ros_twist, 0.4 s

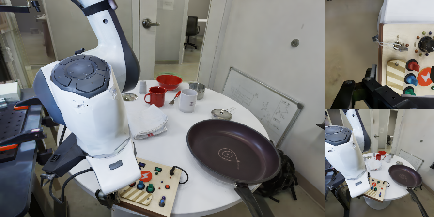R 386 -292 62, 17 20 -96, 65 72 26, 79. Camera 322 -597 474, 40 76 -51, 90 -42 7

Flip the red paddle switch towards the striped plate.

twist: {linear: {x: 0.002, y: 0.002, z: -0.025}, angular: {x: 0.00, y: 0.00, z: 0.00}}
gripper: {position: 0.078}
